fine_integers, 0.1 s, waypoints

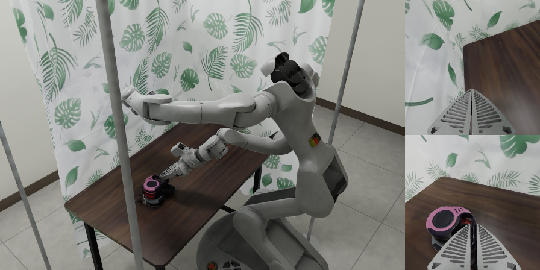R 414 260 97, 70 26 -66, 36 -93 1, 11. L 628 67 225, 20 -61 -76, -95 8 -31, 0. Camera -562 1275 1283, 49 -66 -56, -81 -59 0
41405,25967,9660,-26992,-5053,-12218,1053,62808,6743,22524,17431,-21075,9329,0

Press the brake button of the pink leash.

41281,26098,9326,-26982,-5122,-12172,0,62738,6737,22523,17449,-21123,9338,0
